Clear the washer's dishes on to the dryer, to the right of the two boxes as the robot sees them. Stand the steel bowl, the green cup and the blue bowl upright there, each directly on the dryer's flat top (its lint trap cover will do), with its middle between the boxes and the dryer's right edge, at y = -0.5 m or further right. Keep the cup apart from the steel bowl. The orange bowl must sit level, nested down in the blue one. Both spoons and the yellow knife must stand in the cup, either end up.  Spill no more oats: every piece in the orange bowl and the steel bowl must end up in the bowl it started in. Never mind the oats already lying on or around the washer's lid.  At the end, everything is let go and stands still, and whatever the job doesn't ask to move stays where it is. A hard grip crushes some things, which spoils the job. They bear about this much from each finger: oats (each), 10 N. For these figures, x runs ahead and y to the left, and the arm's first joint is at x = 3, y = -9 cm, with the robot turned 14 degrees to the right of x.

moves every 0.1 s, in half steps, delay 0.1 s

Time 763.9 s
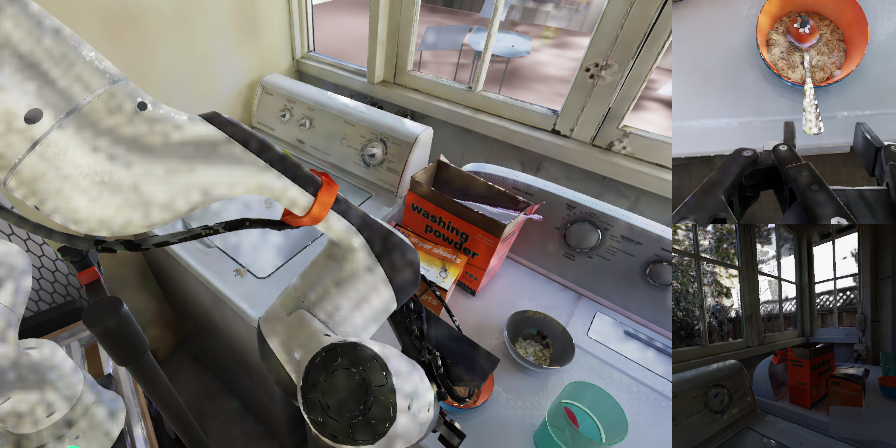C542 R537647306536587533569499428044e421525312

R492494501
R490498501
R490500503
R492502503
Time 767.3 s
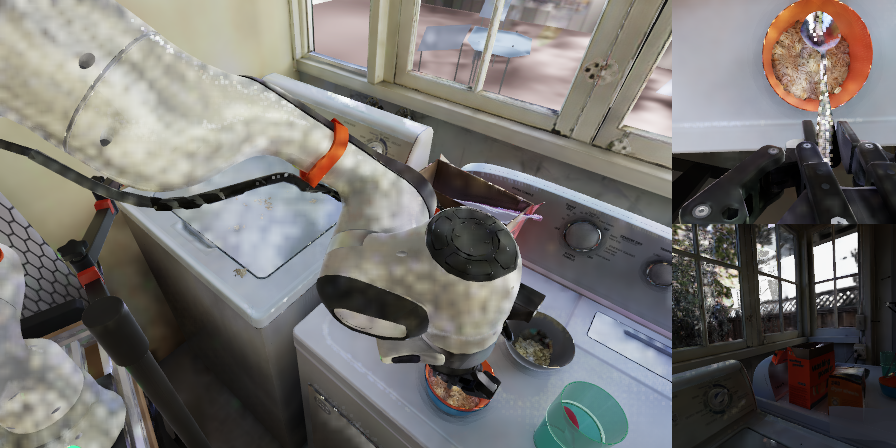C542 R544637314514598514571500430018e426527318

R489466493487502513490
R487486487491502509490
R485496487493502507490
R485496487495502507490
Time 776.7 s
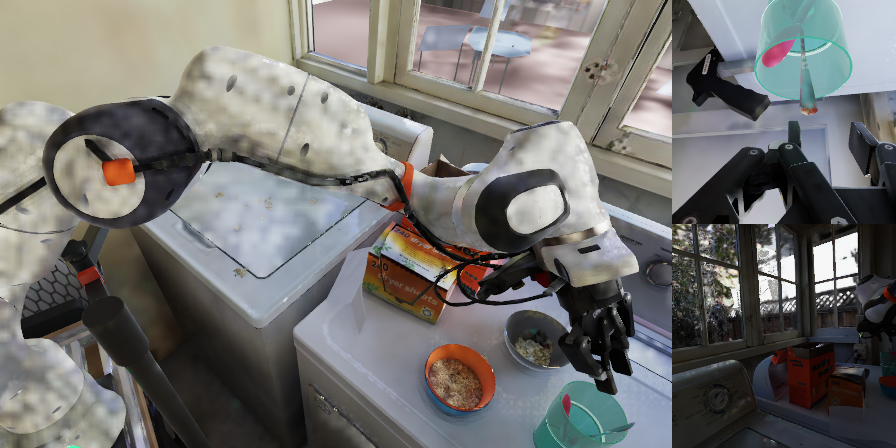C542 R596623305536577448581502558038e454554333

R470476503499500508500
R474492498499500508500
R478498496501500508500
R480498496501500508500
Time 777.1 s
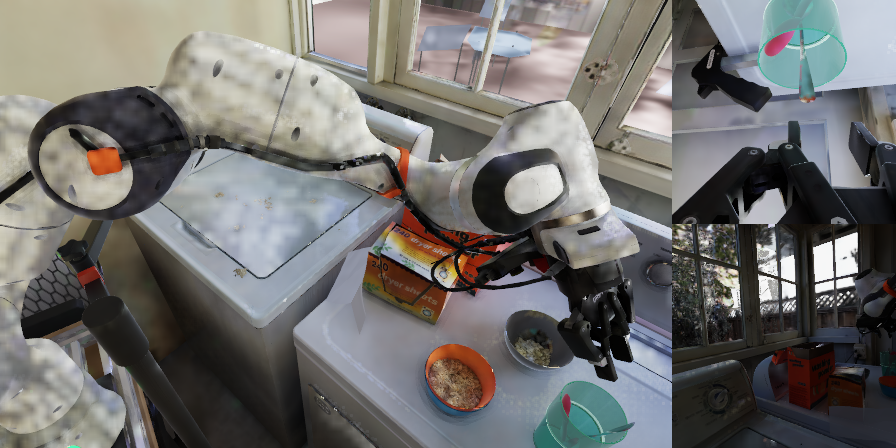C542 R595620306536577447581502558038e453552333

R480496496501500506500
R482494498
R486494499
R490496501
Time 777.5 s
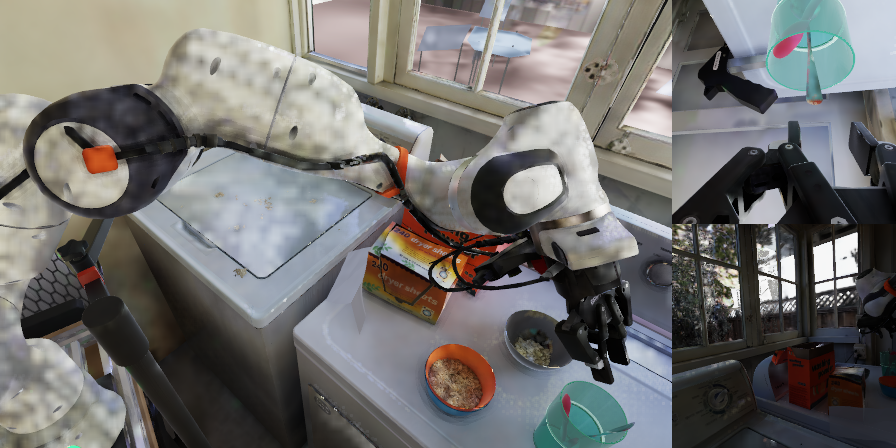C542 R593620305534578447581504558038e452551333

R496498502
hold
hold
R502504502
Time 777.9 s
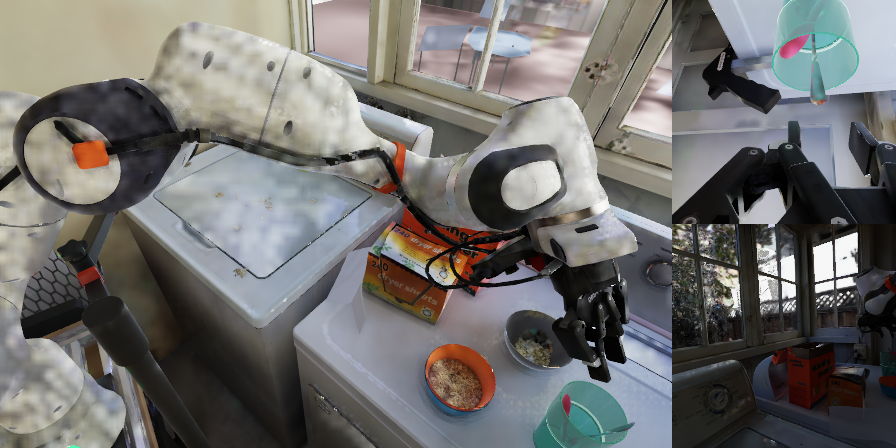C542 R592620306533578447581505558038e451550333

R504502500
R504502500
R504500500
R504500500
R504500500
R504500500
R504500500
R504500500
R504500500
R504500500
R504500500
R504500500
R486502525502502504510
R468504549507502507510
R459504560509502509508
R445504575511502511500
R433502581513504511500
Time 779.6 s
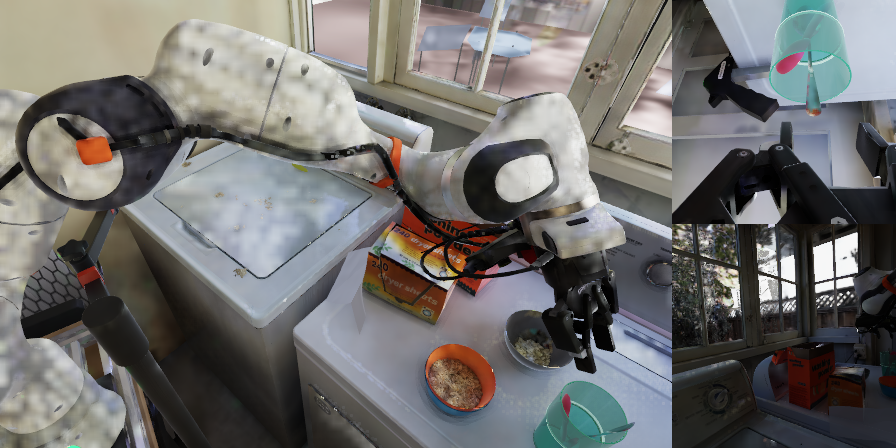C542 R590620311532580448581506559048e450550334

R423502582515504513500
R418504584517506512500
R415504582519506514500
R415506580519506514500
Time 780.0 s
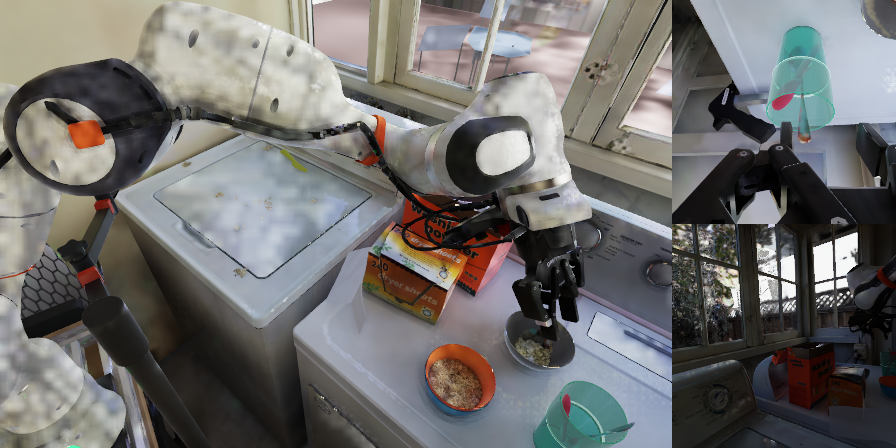C542 R582621324527584453581507559048e446546337

R415506580519506514500
R415506580517506514500
R415506580517504512500
R417504580517504512500
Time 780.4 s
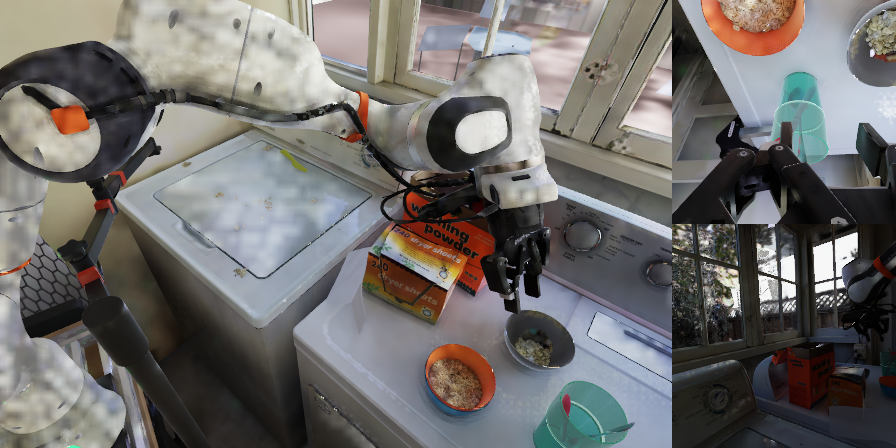C542 R573622336521589459581508558048e442543337

R415504580519506512500
R415504578519506512500
R415504578521506512500
R415504578521506512500
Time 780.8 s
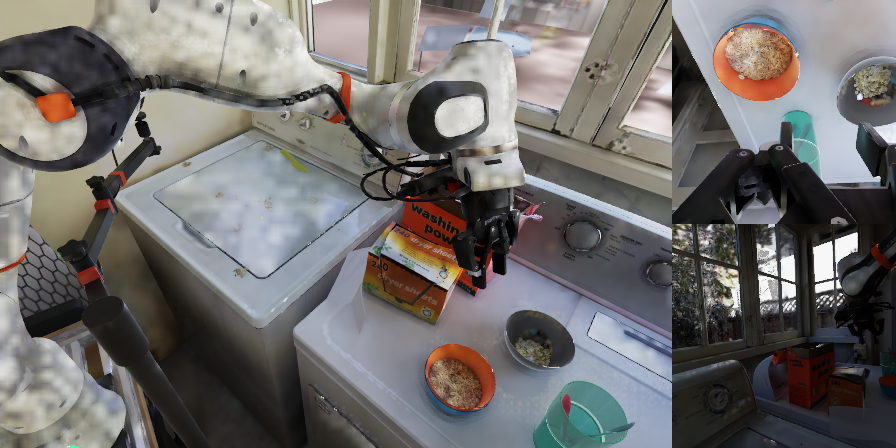C542 R565622346517592465581507559048e439540338

R415502576521506514500
R415502576521506514500
R417502576521506512500
R417502576521506512500
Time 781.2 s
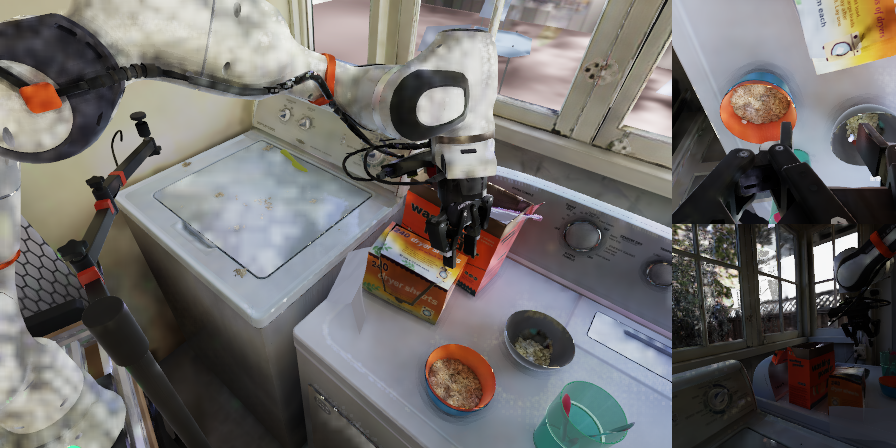C542 R556623358512596475581506559048e435538338

R417502576523506512500
R415500576523506512500
R415500576525508512500
R415500576525508512500
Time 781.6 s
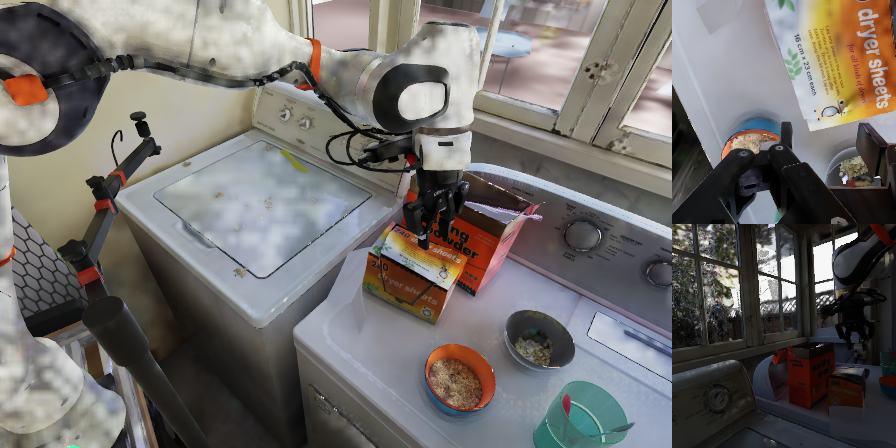C542 R546624372506599486581503558048e432535337

R417500576527508510500
R419500576527508510500
R423502576529508507500
R425504577529506507500
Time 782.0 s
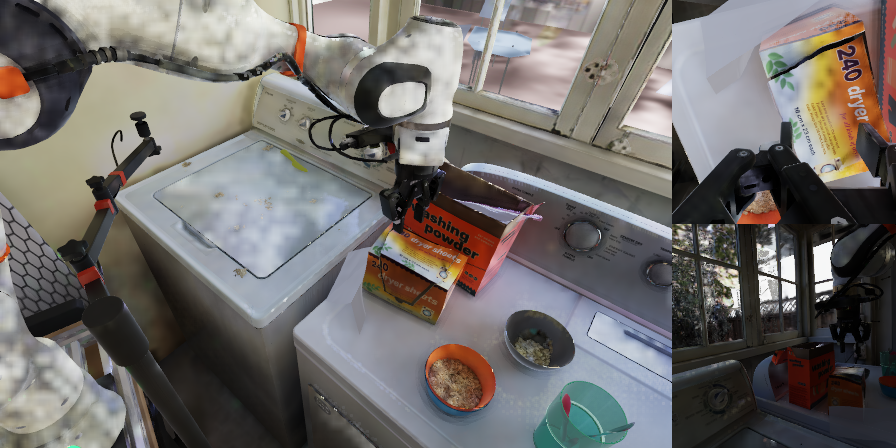C542 R536625384500600499582500557048e428532336

R427506577529506507500
R431510579529506509500
R433512579527506510500
R437516580525506510500
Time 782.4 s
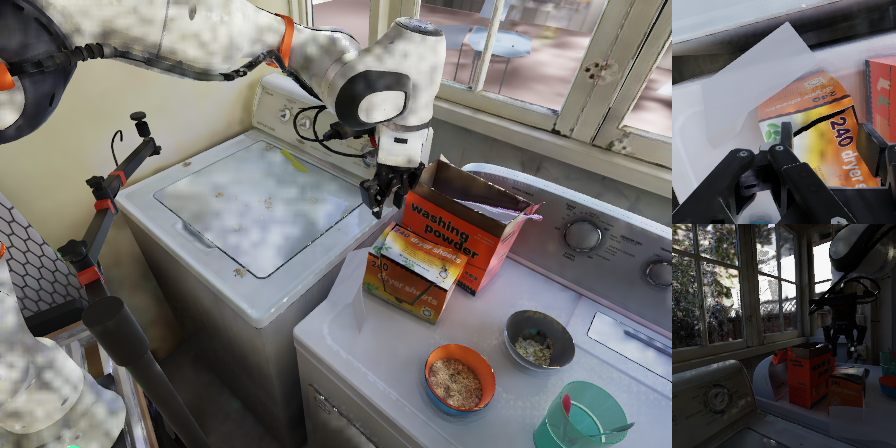C542 R527626396495599513583497555048e426531335

R439516580525504510500
R441518582525504510500
R445520581523502510500
R449522581523502510500
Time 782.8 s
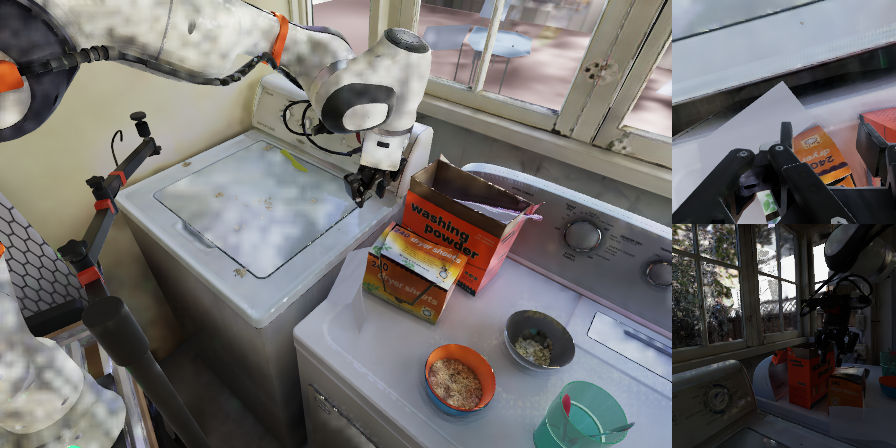C542 R519629409490597524584495554048e425531336

R451524581521502510500
R456528583521500510500
R460532584519500510500
R462534586519500510500
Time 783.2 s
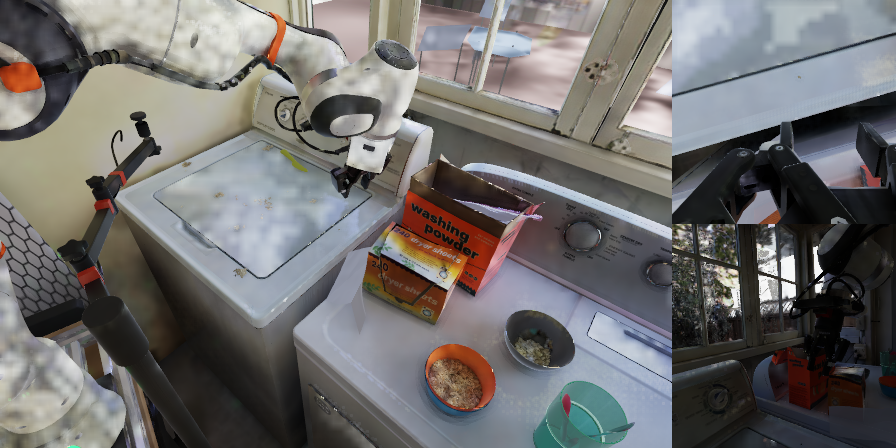C542 R512632421485593534585495553048e425532338

R462536588519502510500
R464534590519502510500
R468534589517502510500
R470534591517500510500
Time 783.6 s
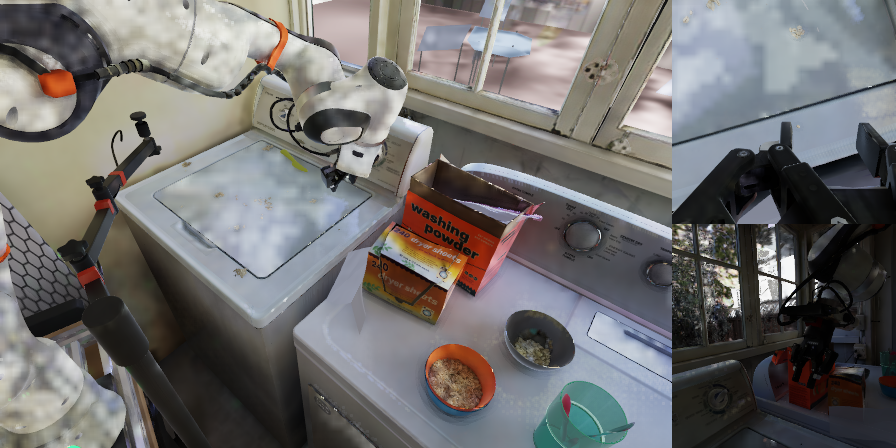C542 R505637433479588542585495553048e427534342

R473532593517500510500
R475532597519500510500
R477534597519500510500
R477534597517500510500
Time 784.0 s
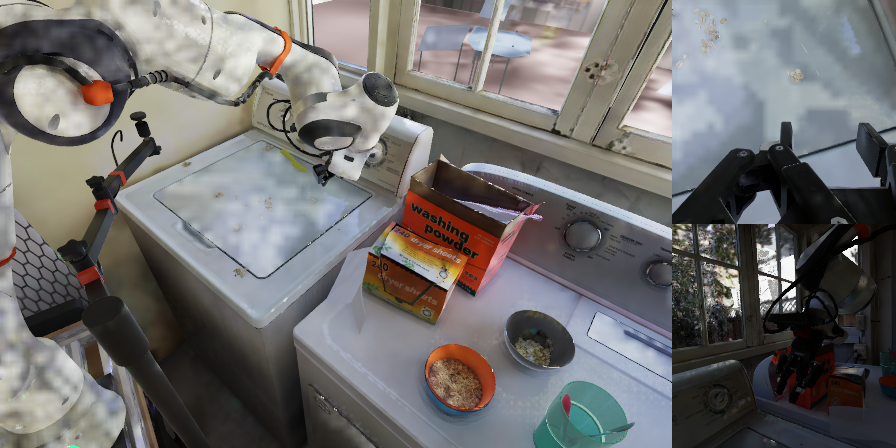C542 R499641445474583549585495553048e430538346

R479536596517500512500
R479536598517500512500
R479536600517502512500
R481536600517502512500
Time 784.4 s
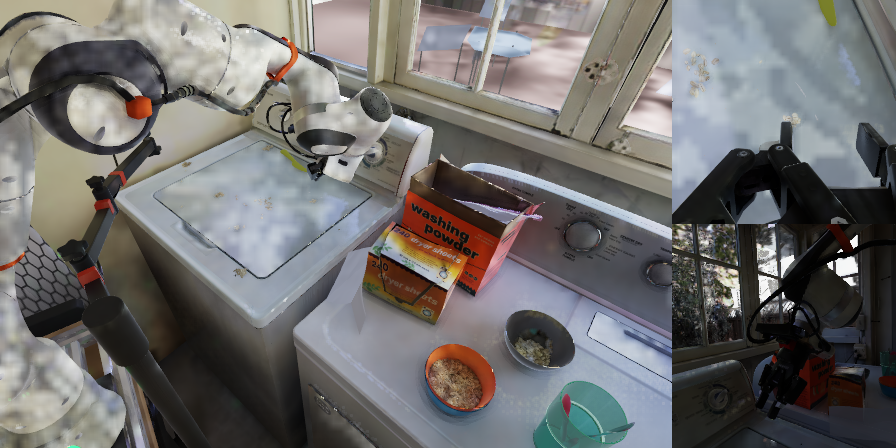C542 R495646456469578554585497553048e433543350

R481536600517502512500
R481536600517500512500
R481538600517500510500
R483538602517500512500
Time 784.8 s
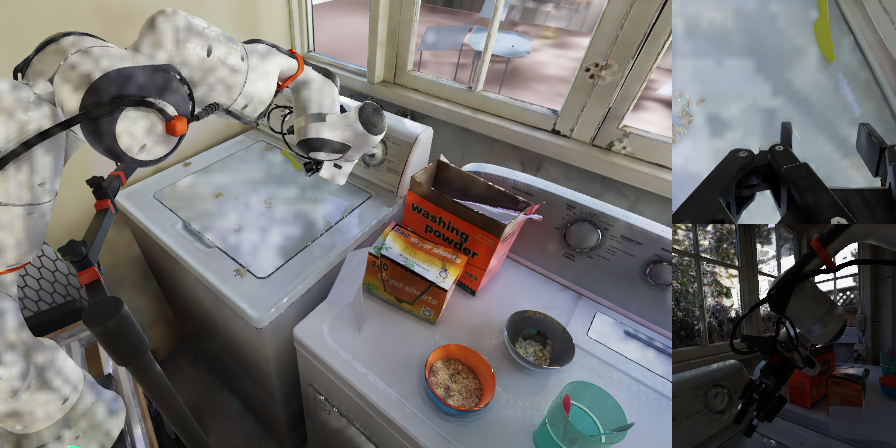C542 R489651470463571560584498554048e437551356

R481538602517502512500
R481538602517502512500
R483538602515502513500
R493528577513502509500
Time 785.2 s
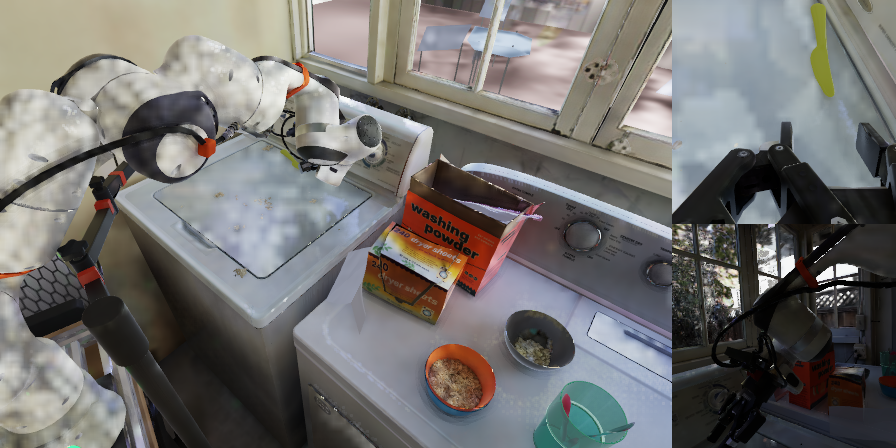C542 R485656481459565564584500555048e440558360

R495526571511502507500
R496524565509502507500
R494520563509502505500
R493516553509502505500
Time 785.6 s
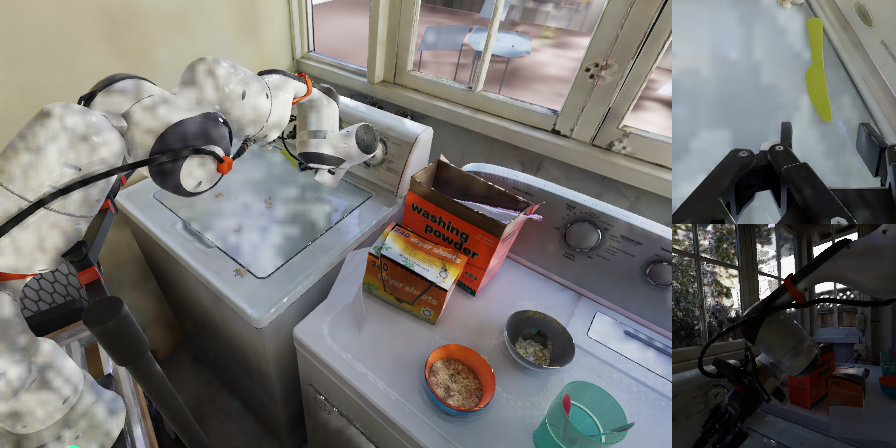C542 R482660491456560566583500555048e442567365

R492516545507504505500
R496516539504504504500
R497514534502504504500
R499514532
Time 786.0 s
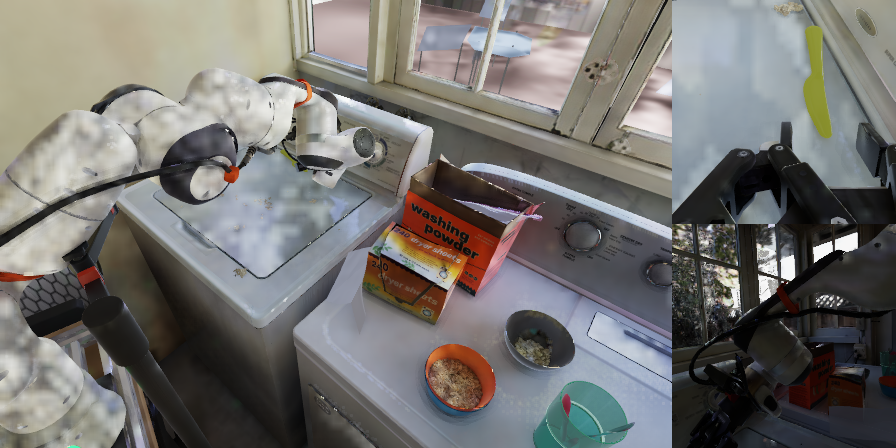C542 R480663495455559567583500556048e443572367

R497512530
R497512528502506502500
R497512528500506502500
R498510524500506502500
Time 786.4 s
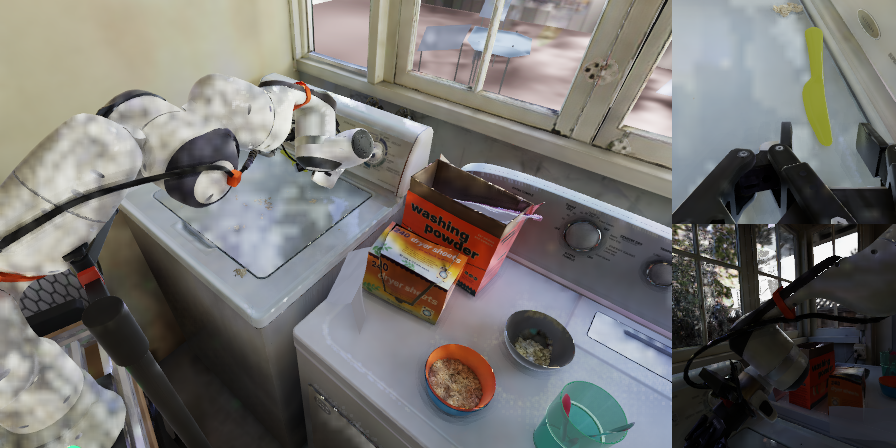C542 R479664497455558567583499556048e442574368

R502506520500506504500
R503504516500506504500
R505502514500506504500
R505502514500506504500
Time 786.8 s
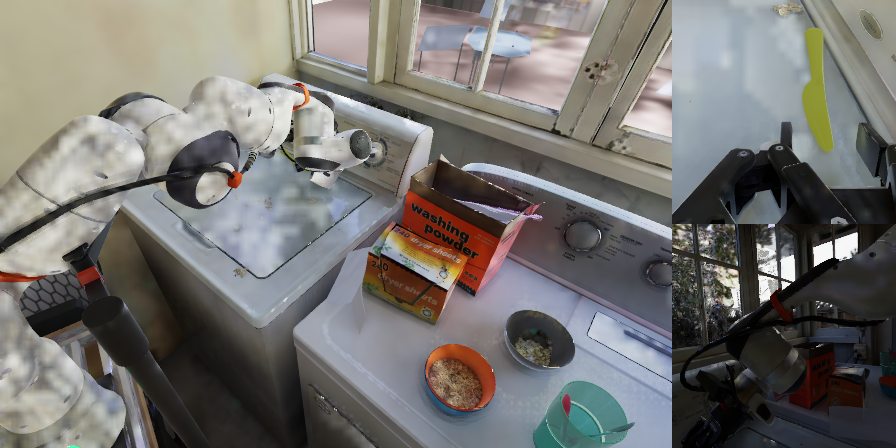C542 R479665498455558568583499556048e442575369

R505500514500506504500
R503502512
R501502508
R500502504
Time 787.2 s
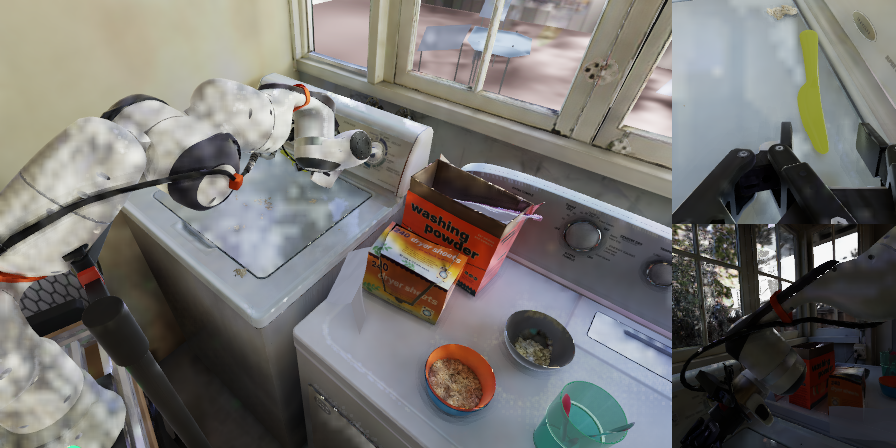C542 R479665500455557569584500555048e442576369

hold
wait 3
R485514513
R473530531500502500500
R469536535
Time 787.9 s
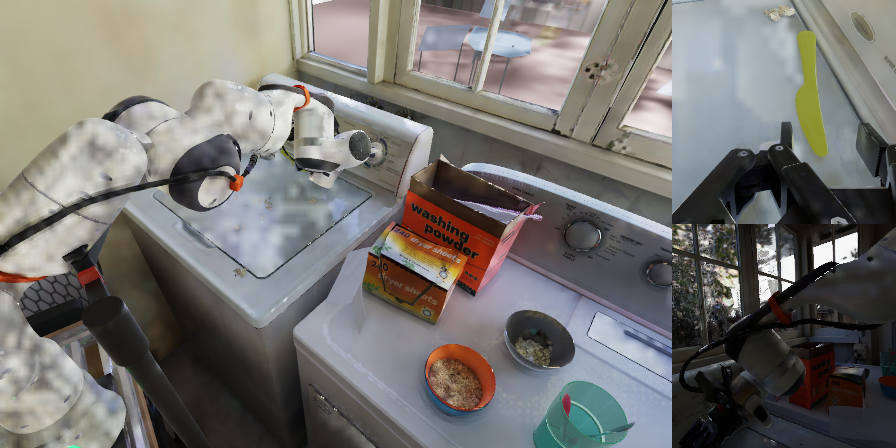C542 R479666501456557569584500554048e442577370

R471538537
R483530528
R492520523
R498512518
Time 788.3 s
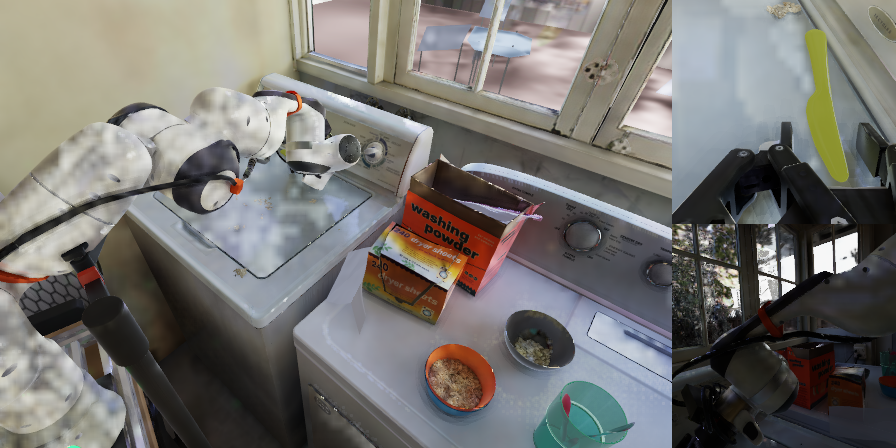C542 R474672506456558569585501553048e440581373

R500510516
R499516510
R499522506
R500520502500500498460
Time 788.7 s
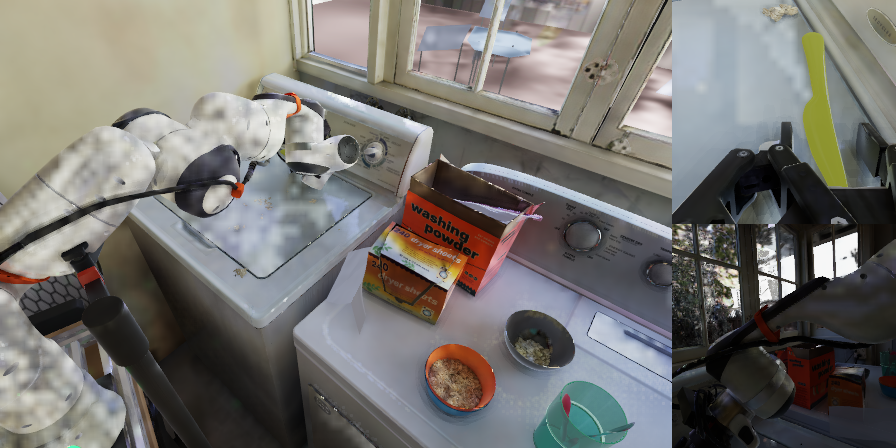C542 R473672508456557570585501553048e440584374

R500520500498500498460
R500520498498500498460
R500520496498500498464
R499518494498500498473
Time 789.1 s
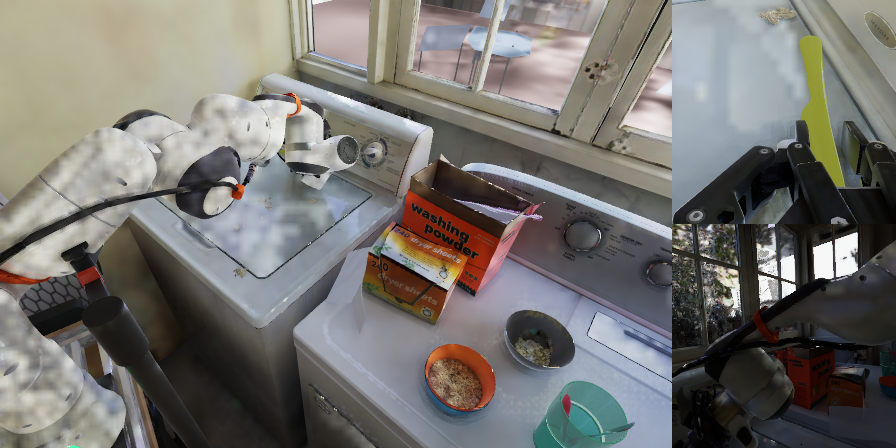C542 R473672509456556570585501552025e440584374

R501518494498498498479
R495526488496498498490
R495524488
R495506488496496496500
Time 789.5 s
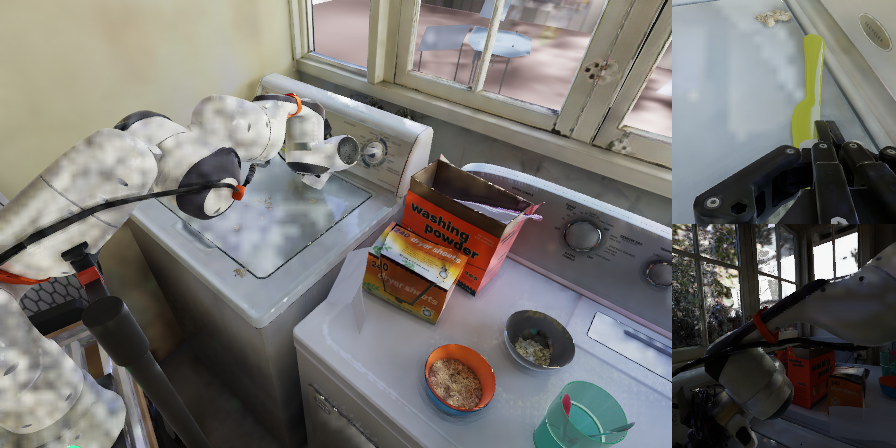C542 R474671509457556571586500552000e440585374

R495494488496496496500
R497472488491496495500
R497452486485496491500
R499430484479498486500
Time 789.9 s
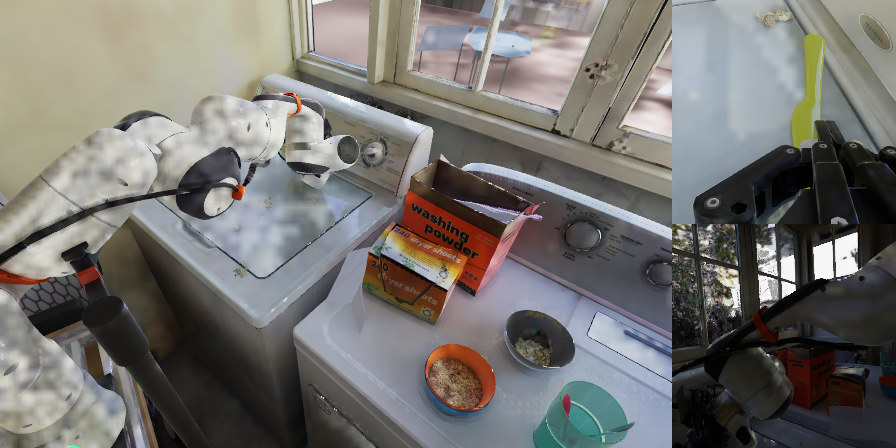C542 R474671509457557570586500552000e439584375

R500410480472498483500
R500408476470498483500
R497414470470498485500
R495442468477496490500
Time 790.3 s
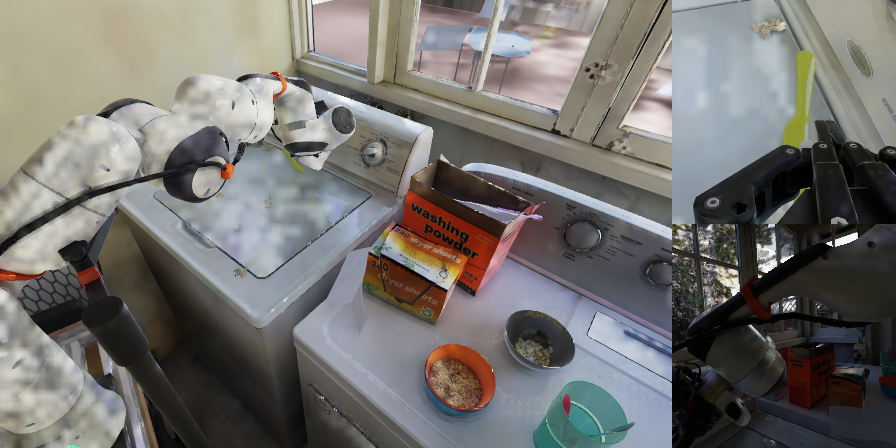C542 R475661510462566565586499551000e436578376

R495468466484496496500
R497488466488496499500
R497498466490496501500
R497496468492496501500
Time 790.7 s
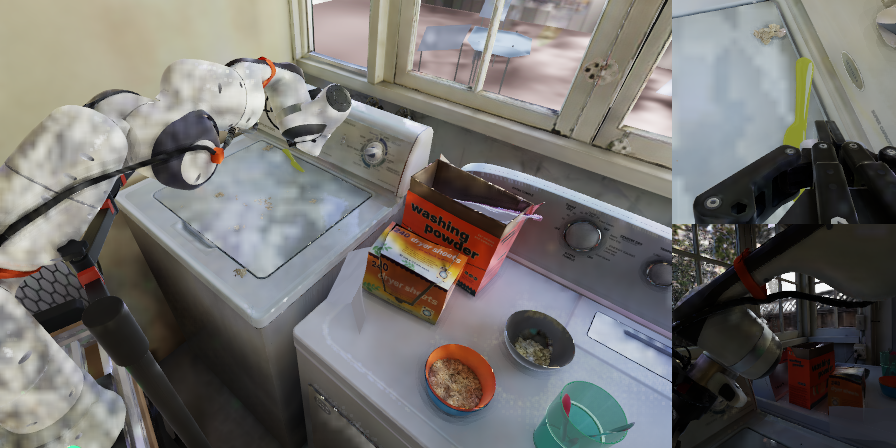C542 R475656510465571561586499551000e433574376

R495492472494496501500
R496488478
R497486484
R497490488
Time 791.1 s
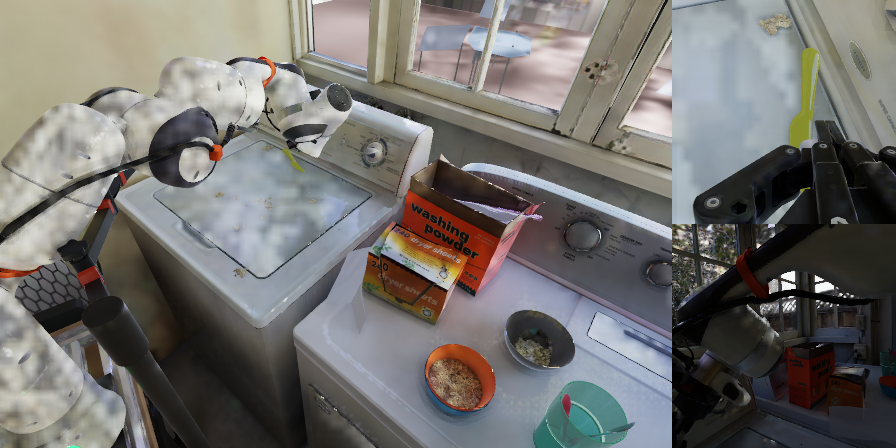C542 R475656507464572559585500553000e433572375

R497496494
hold
R500504502
R500504504
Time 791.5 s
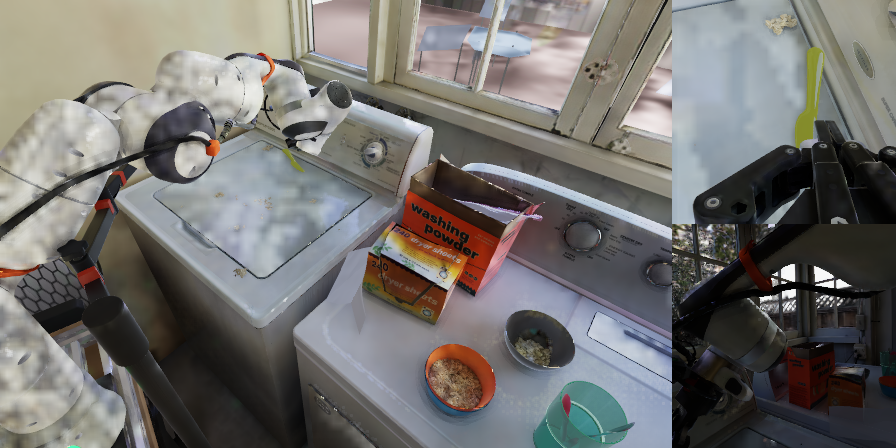C542 R474655506463573558585501553000e433570374

R503502506
R503500506
R503500506
R503500506
R503500506
R503500506
R503500506
R503500506
R503502506
R503502506
R503502506
R502502504
R502502504
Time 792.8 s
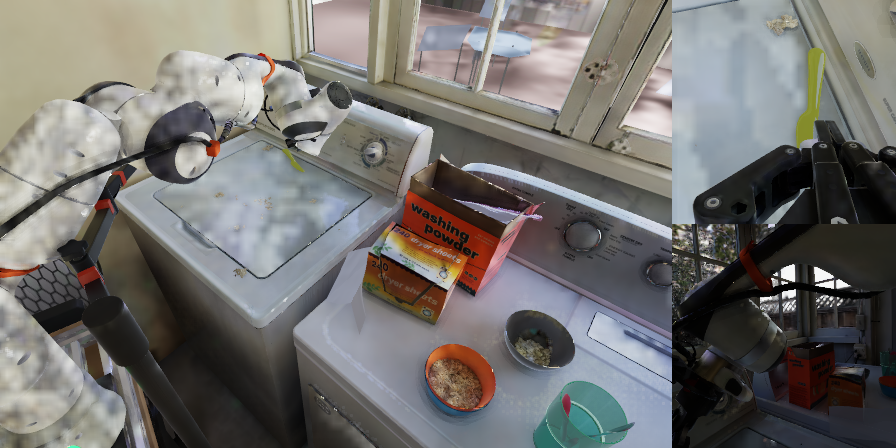C542 R474655506463573558585501553000e433570374

R502502504
hold
hold
hold
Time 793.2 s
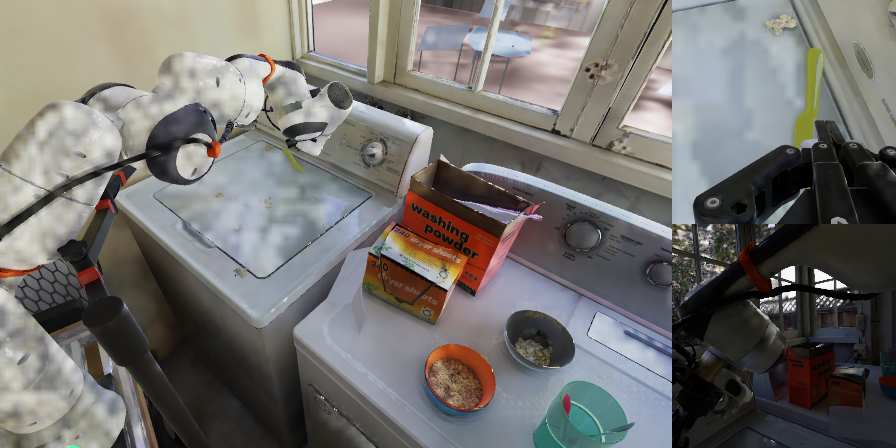C542 R474655506463572558585500553000e433571374

hold
hold
hold
R496514500500506500540
R492530503502512502540
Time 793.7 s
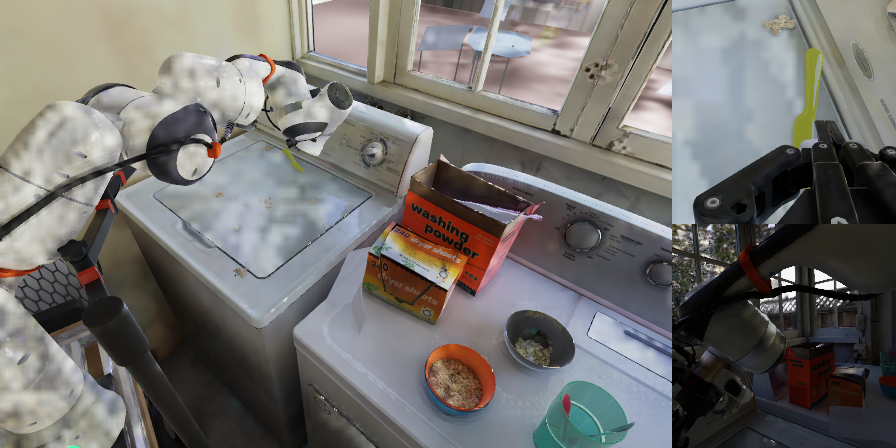C542 R475655506464572559585500553002e433571375

R486546503502518502540
R480558502503520506537
R480562498503516506528
R484558496500510504520
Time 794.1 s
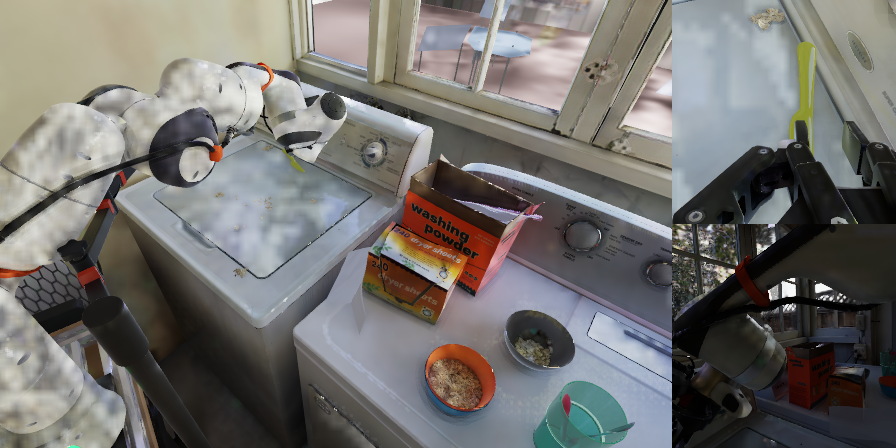C542 R474661508468572562589499547032e433573375

R487548493500508502512
R491530495
R492524497
R492520497
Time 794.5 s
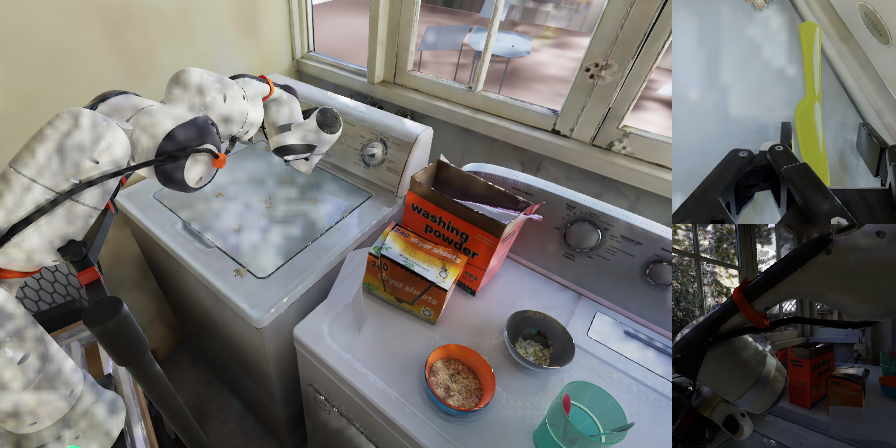C542 R473669508470572563590500544049e433576376

R492514497
R492516497
R492516499
R492512499
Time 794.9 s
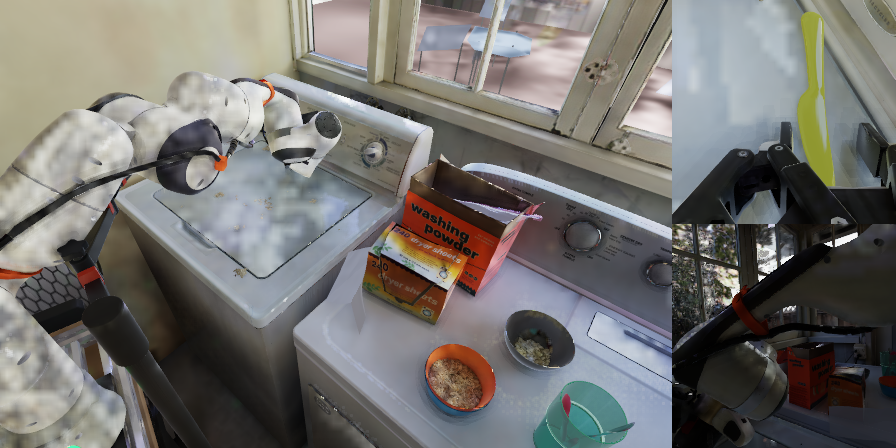C542 R473672508470572563590500543049e433576377

R492514499
R494518499
R494520499
R494520499
